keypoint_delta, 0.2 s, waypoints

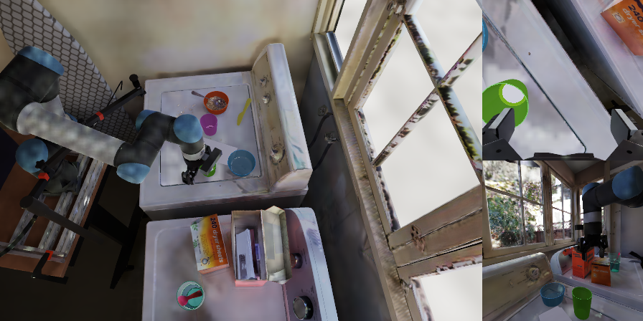R -149 1015 467, -1 100 -3, -49 -3 -87, 85. Camera 1220, 0 89 45, 100 0 0

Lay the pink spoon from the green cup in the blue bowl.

R480454395537499472472499515
